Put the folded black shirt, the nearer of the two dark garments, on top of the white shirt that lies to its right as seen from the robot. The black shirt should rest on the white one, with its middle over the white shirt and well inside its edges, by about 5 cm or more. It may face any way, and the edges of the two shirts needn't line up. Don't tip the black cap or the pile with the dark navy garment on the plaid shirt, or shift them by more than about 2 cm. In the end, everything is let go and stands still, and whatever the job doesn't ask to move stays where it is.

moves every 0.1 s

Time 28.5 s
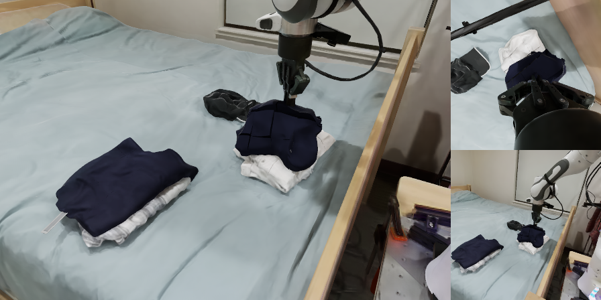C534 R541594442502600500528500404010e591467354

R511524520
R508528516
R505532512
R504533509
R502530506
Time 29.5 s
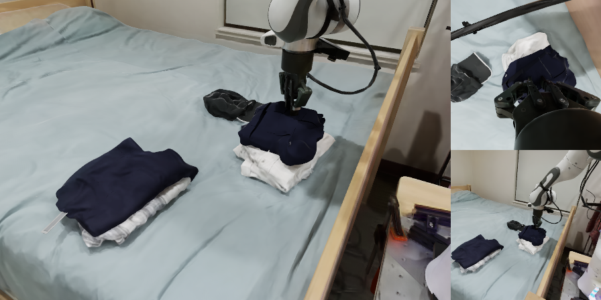C534 R543604449501600501528500404028e584470360

R501496497
R502485497
R502466497
R503450495
R503435494
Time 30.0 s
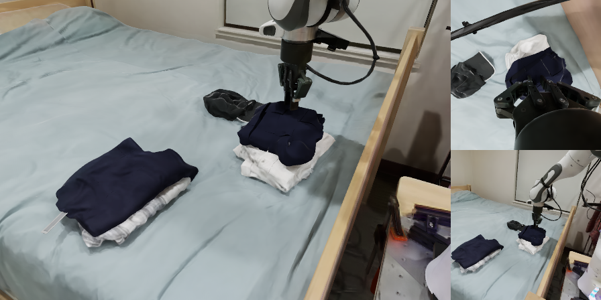C534 R543596450502600501530500405028e587469358

R504427492
R504432491499501502540
R504440490499501502540
R504456490499501501540
R503469491499501501540
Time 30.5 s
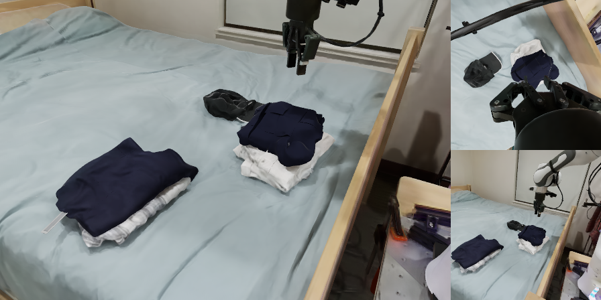C534 R543573450500600501530501404052e598465351

R502483492499501500540
R501493493499501500533
R501498493499501500524
R501500493499501500515
R501500493499500500507
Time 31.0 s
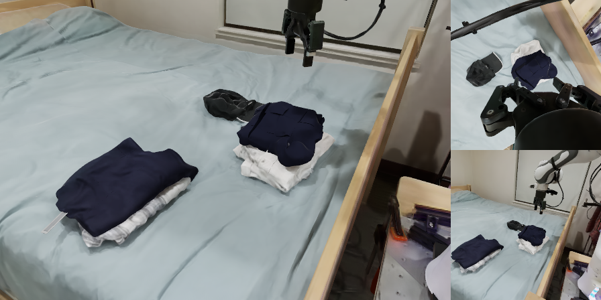C534 R544570449500600501529501404089e600465350

R501500493
R500500494
R500499495
R500499496
R501500497
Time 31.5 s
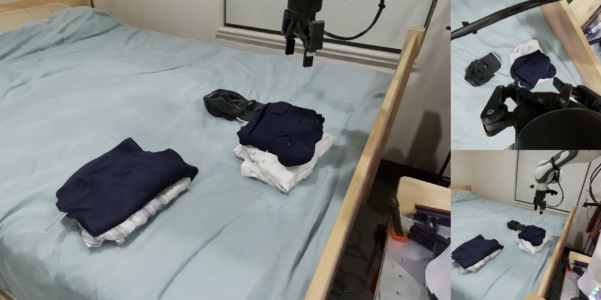C534 R543570448500600500529500404089e600465349

R501501498
R502501499
hold
hold
hold
